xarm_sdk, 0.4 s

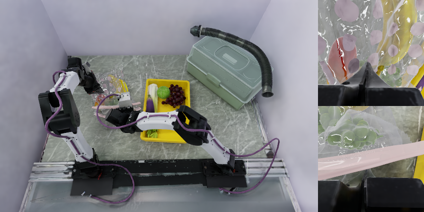R 276 158 55, 83 12 -55, 18 -98 5, 0. L 399 302 92, 45 -29 -85, 31 -84 45, 0. Camera -206 22 942, 51 -2 -86, -2 -100 1
right.set_servo_cartesian([275.8, 157.9, 55.1, 174.7, -56.8, 14.7])
right.set_gripper_position(0)
left.set_servo_cartesian([398.5, 302.2, 91.6, 152.1, -16.5, 28.8])
left.set_gripper_position(0)

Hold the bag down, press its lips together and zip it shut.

right.set_servo_cartesian([269.4, 148.8, 70.8, 178.2, -56.6, 10.2])
left.set_servo_cartesian([427.1, 310.6, 87.1, 150.6, -24.0, 30.1])
